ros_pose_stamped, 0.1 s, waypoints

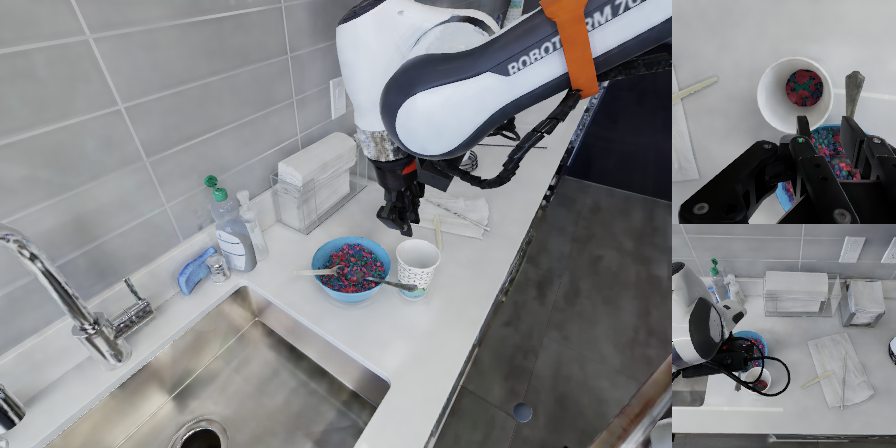R 473 171 214, -6 -27 -96, -41 89 -22, 29. Camera 156 507 584, 67 -39 -63, -53 -85 -4
pose: {position: {x: 0.4730, y: 0.1707, z: 0.2138}, orientation: {x: 0.204, y: -0.969, z: 0.126, w: 0.059}}
gripper: {position: 0.0294}

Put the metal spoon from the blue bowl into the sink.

pose: {position: {x: 0.4804, y: 0.2063, z: 0.1724}, orientation: {x: 0.214, y: -0.959, z: 0.166, w: 0.090}}
gripper: {position: 0.0300}
